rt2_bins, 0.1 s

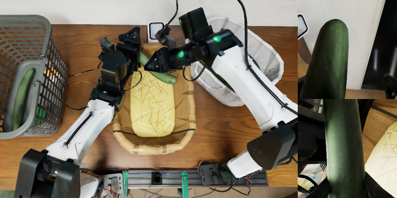R 357 18 268, 8 79 -61, 35 -60 -72, 30. L 454 53 289, 91 -40 -12, 12 -4 99, 77. Camera 67 56 789, 33 -4 -94, -9 -100 2

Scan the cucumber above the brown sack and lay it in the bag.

0 132 127 127 124 124 129 255 114 136 129 131 130 128 54
